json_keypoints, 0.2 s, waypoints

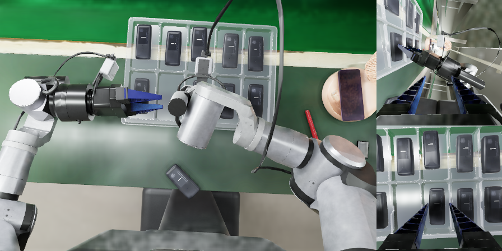R 359 -28 41, 38 -1 -93, -3 -100 0, 55. L 307 81 193, 12 -99 -6, 18 -4 98, 69. Camera 218 5 854, 5 0 -100, 5 -100 0
{"right": {"points": [314.0, -26.8, 152.1, 360.3, 9.2, 40.8, 357.9, -65.9, 41.0]}, "left": {"points": [292.6, 199.6, 200.1, 315.0, 78.9, 236.3, 299.0, 82.6, 148.7]}}

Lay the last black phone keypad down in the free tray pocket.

{"right": {"points": [316.3, -40.4, 173.3, 361.7, 2.6, 61.7, 359.1, -85.8, 61.7]}, "left": {"points": [283.4, 181.9, 206.0, 307.1, 58.5, 231.4, 287.8, 69.7, 144.0]}}
